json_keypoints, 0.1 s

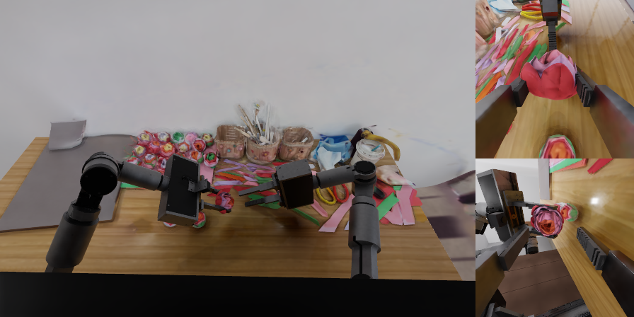R 452 -25 114, -12 95 -29, 3 -29 -96, 57. L 445 32 104, 9 -78 -62, -100 -9 -3, 39. Base. Head 0 50. Camera 143 0 653, 64 0 -77, 2 -100 1
{"right": {"points": [467.0, -139.0, 148.7, 451.2, -14.0, 150.8, 453.5, -36.1, 77.1]}, "left": {"points": [434.8, 125.1, 178.2, 415.7, 28.9, 102.9, 474.4, 34.1, 104.5]}, "base": [0.0, 0.0, 0.000], "head": [0.000, 0.871]}

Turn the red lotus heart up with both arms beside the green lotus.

{"right": {"points": [466.8, -137.4, 149.0, 451.1, -12.4, 152.4, 453.0, -33.7, 78.8]}, "left": {"points": [434.8, 125.1, 178.1, 417.4, 29.1, 102.9, 472.7, 34.0, 104.3]}, "base": [-0.2, 0.1, 0.001], "head": [0.000, 0.868]}
